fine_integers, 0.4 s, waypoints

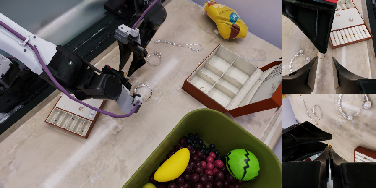R 275 -44 96, 9 76 -65, 4 -65 -76, 1. L 263 -17 83, 7 -93 -37, -100 -8 2, 34. Camera 543 -255 622, -30 34 -89, 75 66 0
27463,-4417,9580,-22796,1,-1312,77,26296,-1686,8277,15570,-14204,10375,3390

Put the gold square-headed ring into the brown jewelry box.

27464,-4417,9581,-22796,0,-1312,0,27202,-2428,8670,15638,-14066,10548,3400
